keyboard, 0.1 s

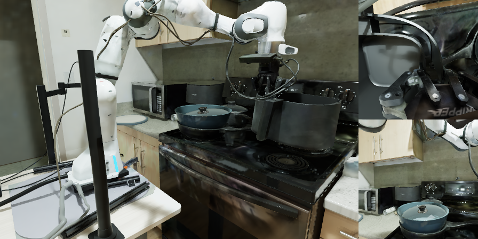R 337 127 821, 1 100 1, -54 -1 84, 38. Camera 355, 0 24 97, 100 0 0

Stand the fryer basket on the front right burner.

> f1 x38
